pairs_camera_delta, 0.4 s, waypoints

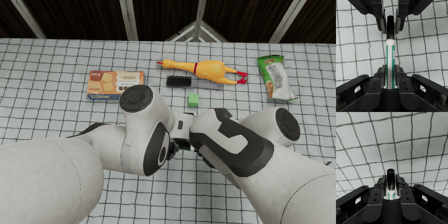R 108 116 777, -38 28 88, -17 91 -37, 17. L 22 102 781, 26 40 88, -16 92 -37, 15. Camera 850, 1 -37 -93

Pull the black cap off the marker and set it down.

R: position x=+8 y=+2 z=-1 rotation rx=+0.0 ry=+0.0 rz=+0.1 grip=-17 | L: position x=-7 y=-1 z=+0 rotation rx=-0.1 ry=-0.2 rz=-0.2 grip=-14
